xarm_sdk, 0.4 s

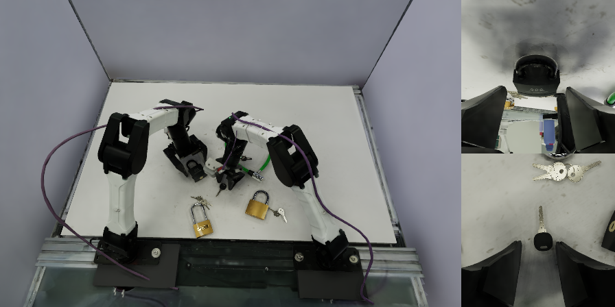R 242 18 26, -61 37 -70, 56 83 -5, 42. L 305 132 31, -21 -16 -96, 61 -79 -1, 78. Camera -188 -23 925, 53 2 -85, 3 -100 -1
right.set_servo_cartesian([242.2, 18.1, 25.6, -175.8, -45.1, 142.9])
right.set_gripper_position(405)
left.set_servo_cartesian([304.7, 131.6, 30.8, -179.7, 15.3, 37.6])
left.set_gripper_position(748)

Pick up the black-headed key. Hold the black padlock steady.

right.set_servo_cartesian([241.9, 22.5, 20.5, -179.2, -44.7, 145.8])
right.set_gripper_position(351)
left.set_servo_cartesian([299.9, 128.9, 11.8, -179.7, 15.2, 36.5])
left.set_gripper_position(746)
